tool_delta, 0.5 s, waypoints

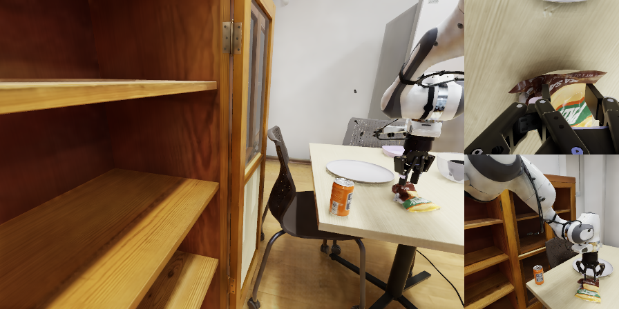R 598 322 698, 0 100 -1, 98 0 20, 43. Camera 385, 0 31 95, 100 0 0

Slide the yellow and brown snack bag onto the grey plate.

R509506514500501500501
